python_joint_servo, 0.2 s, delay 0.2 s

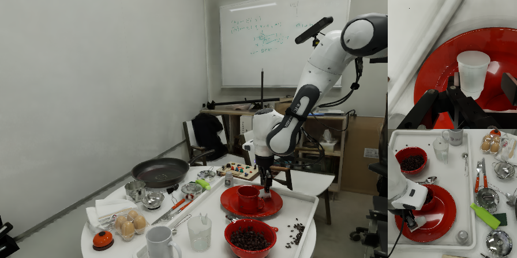R joints -28 45 5 -109 -25 156 -32, 570 -247 72, 0 -11 -99, -51 86 -10, 56. Camera 312 746 607, 50 -83 -26, -86 -50 -5
arm.servo_j([-0.496, 0.779, 0.089, -1.902, -0.429, 2.715, -0.566])
arm.gripper.move(0.056)

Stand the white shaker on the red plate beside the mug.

arm.servo_j([-0.471, 0.851, 0.059, -1.847, -0.441, 2.738, -0.568])
arm.gripper.move(0.055)
